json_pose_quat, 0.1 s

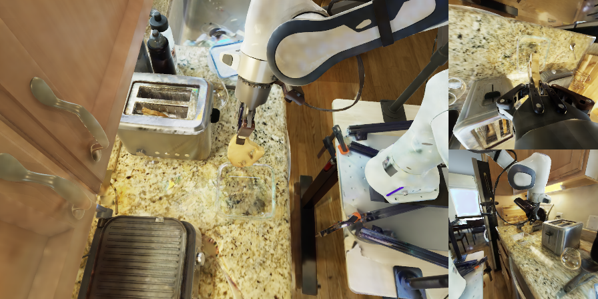R 483 44 206, 13 41 -91, -8 91 40, 14. Camera 494 400 828, 4 -46 -89, -100 -9 0
{"arm": {"position": [0.483, 0.044, 0.206], "rotation": [0.071, -0.025, 0.976, 0.206], "gripper": 0.014}}

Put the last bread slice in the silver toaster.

{"arm": {"position": [0.516, 0.021, 0.269], "rotation": [0.133, -0.017, 0.980, 0.149]}}
